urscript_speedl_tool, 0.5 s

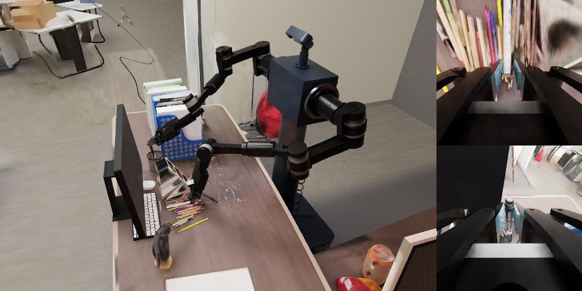R -363 965 1439, -77 61 16, 0 -25 97, 13. L -130 1128 1173, -28 96 1, -28 -9 96, 19. Camera 1154, 0 56 83, 100 0 0

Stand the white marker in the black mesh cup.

speedl(in_tool([-0.033, 0.001, 0.024, 0.00, 0.00, 0.00]), a=5) # right
rq_move(229) # right
speedl(in_tool([0.001, -0.001, -0.001, 0.00, 0.00, 0.00]), a=5) # left
rq_move(239) # left
